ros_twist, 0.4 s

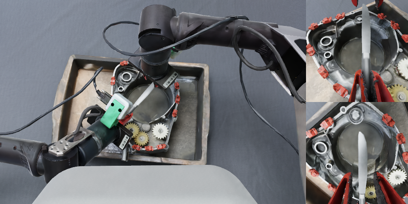R 450 -24 171, 0 0 -100, -65 -76 0, 23. L 378 36 137, 60 -51 -61, -65 -76 0, 12. Camera 147 7 885, 33 -5 -94, -3 -100 4

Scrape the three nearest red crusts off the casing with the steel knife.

right_twist: {linear: {x: 0.012, y: -0.010, z: 0.010}, angular: {x: -0.01, y: -0.03, z: 0.71}}
right_gripper: {position: 0.022}
left_twist: {linear: {x: -0.076, y: 0.054, z: 0.012}, angular: {x: -0.03, y: 0.09, z: -1.56}}
left_gripper: {position: 0.000}
